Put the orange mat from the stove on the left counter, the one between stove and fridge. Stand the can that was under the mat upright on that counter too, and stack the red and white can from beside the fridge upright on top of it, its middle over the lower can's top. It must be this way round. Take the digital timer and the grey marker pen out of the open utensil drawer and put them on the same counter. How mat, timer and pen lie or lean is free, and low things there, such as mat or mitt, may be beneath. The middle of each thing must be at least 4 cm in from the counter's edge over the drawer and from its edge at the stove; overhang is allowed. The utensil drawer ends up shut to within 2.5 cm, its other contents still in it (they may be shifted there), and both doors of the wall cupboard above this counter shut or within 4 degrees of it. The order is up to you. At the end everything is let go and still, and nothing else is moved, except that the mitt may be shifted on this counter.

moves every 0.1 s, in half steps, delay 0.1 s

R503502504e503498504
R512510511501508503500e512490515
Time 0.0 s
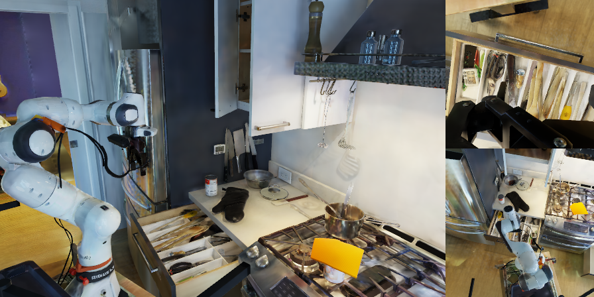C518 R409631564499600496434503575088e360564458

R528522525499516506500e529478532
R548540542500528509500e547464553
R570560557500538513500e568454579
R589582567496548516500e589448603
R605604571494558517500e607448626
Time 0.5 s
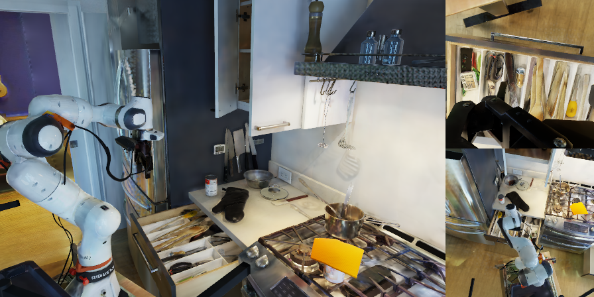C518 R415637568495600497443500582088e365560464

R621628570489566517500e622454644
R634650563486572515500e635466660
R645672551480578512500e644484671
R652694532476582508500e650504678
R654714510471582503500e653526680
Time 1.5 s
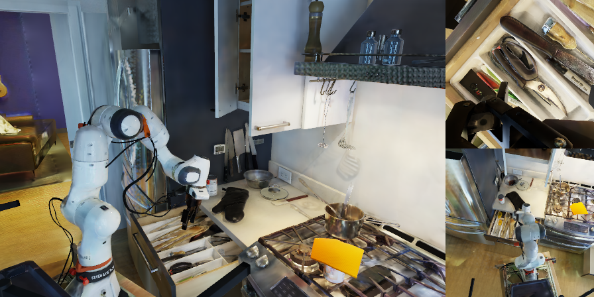C518 R461706569479597488534519592088e410562515

R599682397465556480500e589606608
R584656399468548479500e574600589
R569626412471538481500e558588572
R556594430477528484500e542572555
R542560456484518487500e527550536
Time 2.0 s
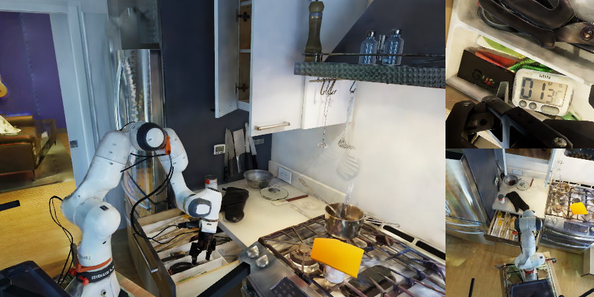C518 R476738548482595475563531571088e426579532

R530528480491510491500e512528522
R521508497495506493500
R516498504498504495500
R513494506
R510496503
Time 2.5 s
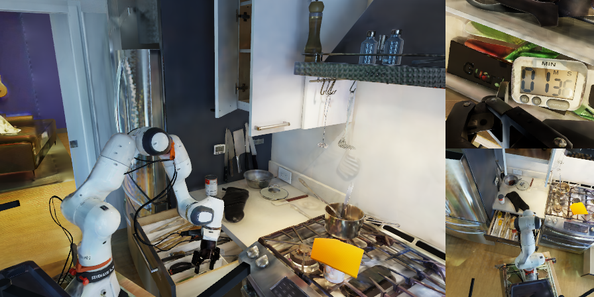C518 R479744543483594472568532566088e429584536

R510496503
R508496502
R504498500
hold
hold
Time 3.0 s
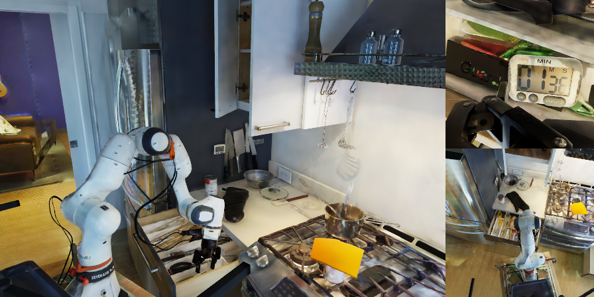C518 R480743544484595472569531565088e429584536

hold
R498512499
R496522500498498504500
R495530497
R493534496
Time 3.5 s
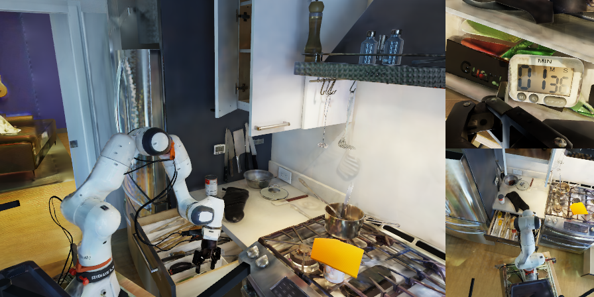C518 R480744543484594471569531565088e429585537

R489526495
R485518495
R483510494504500502500
R482504495
R482504495508500497500
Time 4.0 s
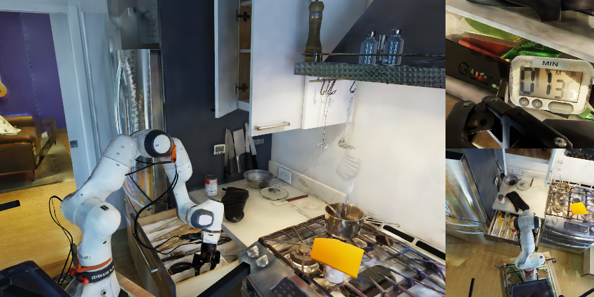C518 R479747541484594470569532565088e430587538

R482506495512500495500
R481508497516498490500
R480510499522498488500
R481508502522500488500
R482506500523500489500
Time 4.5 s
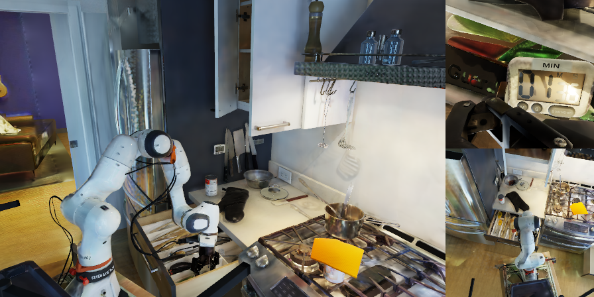C518 R480750541492597475570523567088e430587538

R485500499519498494500
R485494499514498498500
R487490500508498502500
R486488502507500504500
R486488502507500504500
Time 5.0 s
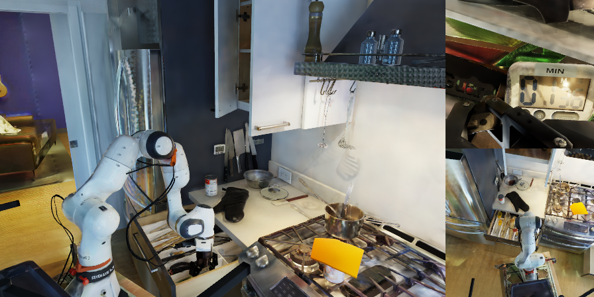C518 R479752541498598481571515569088e432587537

R486488502507500504500
R488488501504498504500
R492488498
R495492497
R495496497
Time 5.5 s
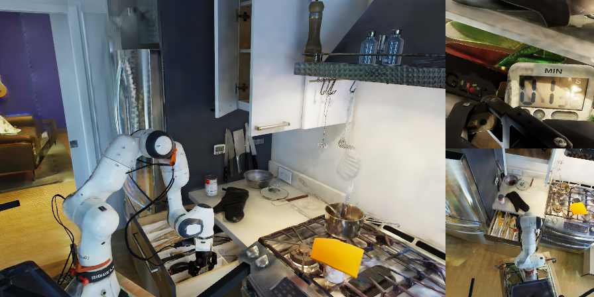C518 R478751541497599484571514569088e432586535

R496500498
hold
hold
hold
R500502500500500500460
R502502501500500500460
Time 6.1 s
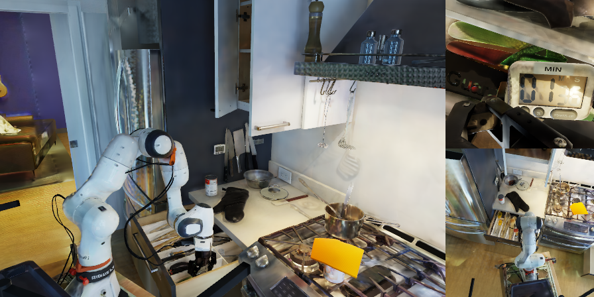C518 R477750541496599484571514569087e432585534

R502502501500500500460
R502502501500500500460
R502502501500500500460
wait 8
R508456511
R517412520
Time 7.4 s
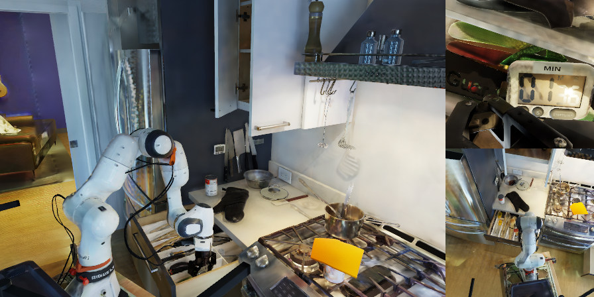C518 R477750541496599484571514569085e431584534

R546378532
R571360542
R588358547
R596366544499498497490
R601378544503496495490
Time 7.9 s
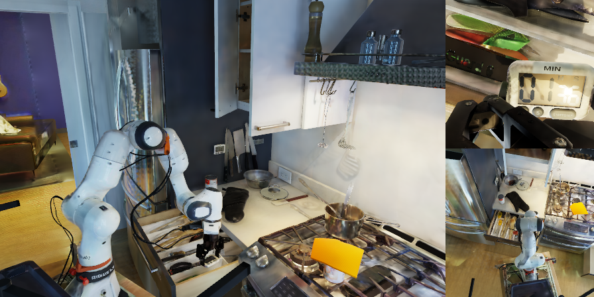C518 R488731549495599486571514569085e426576529

R605388546507492495490
R609400550513488493490
R613406552517486493490
R604430550516490495490
R595450552513492497490
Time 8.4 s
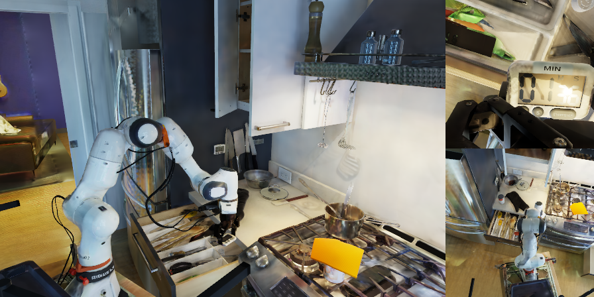C518 R508711559499600494567505574085e425572523

R587470553508494497490
R566490542504496497490
R570508544
R578518546
R585520549
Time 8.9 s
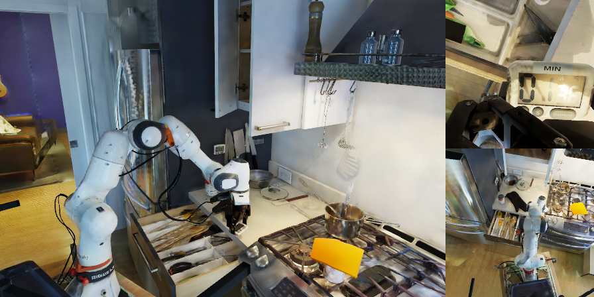C518 R521703566500600500565500576085e429575523

R577520543
R565534535
R551544528
R540548522
R535546520
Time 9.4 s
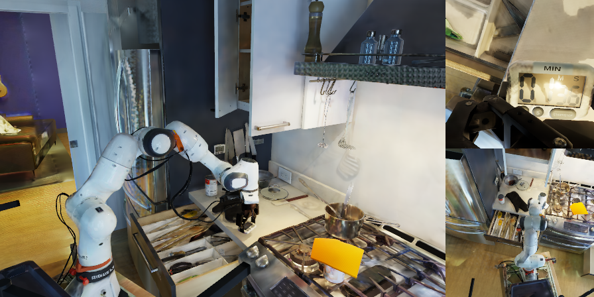C518 R531706572500600500565500576085e436583527

R529540517
R526534515
R522528513
R521526513
R521526513
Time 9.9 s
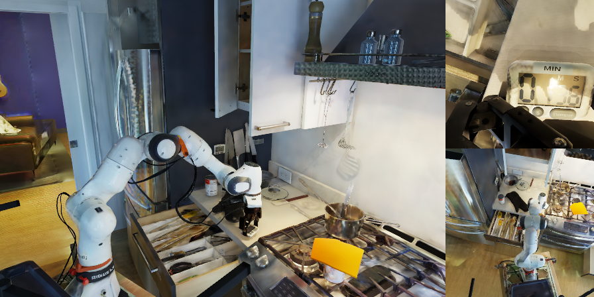C518 R534711574500600500565500576085e439588530

R519526512
R515522510
R512518508
R510512507
R508510506
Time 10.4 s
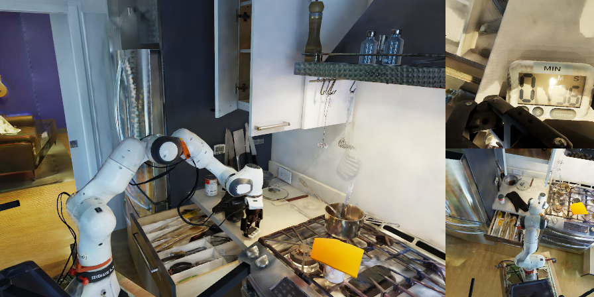C518 R536713575500600500565500576085e441591531

R506508505
R504508504
R504504502
hold
hold
